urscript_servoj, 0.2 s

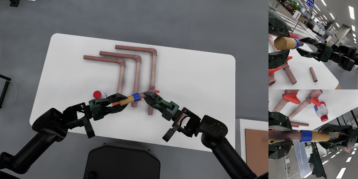R joints -54 -57 82 -85 16 -33 -14, 501 -77 194, 46 88 -14, 35 -4 94, 25. L joints -13 43 -32 -106 -11 -17 -26, 459 10 213, 44 -87 -20, -63 -14 -77, 32. Camera 358 -42 964, 20 3 -98, 14 -99 0
servoj([-0.9494, -0.9889, 1.4301, -1.4840, 0.2871, -0.5817, -0.2395]) # right
rq_move(188) # right
servoj([-0.2275, 0.7532, -0.5552, -1.8552, -0.1909, -0.2987, -0.4502]) # left
rq_move(171) # left

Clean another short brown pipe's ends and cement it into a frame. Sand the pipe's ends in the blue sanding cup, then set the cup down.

rq_move(255) # right
rq_move(255) # left
